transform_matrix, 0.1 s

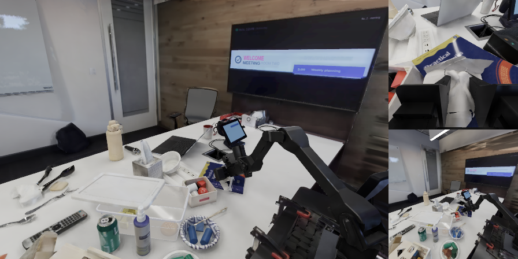R 540 -261 71, 73 -28 -62, -36 -93 0, 18. Camera 79 524 642, 62 -71 -34, -74 -67 3
matrix: 0.578 -0.358 0.733 0.540 -0.225 -0.934 -0.279 -0.261 0.785 -0.004 -0.620 0.071; gripper: 0.018

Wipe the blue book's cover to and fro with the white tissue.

matrix: 0.579 -0.361 0.731 0.540 -0.231 -0.932 -0.278 -0.260 0.782 -0.008 -0.623 0.096; gripper: 0.000
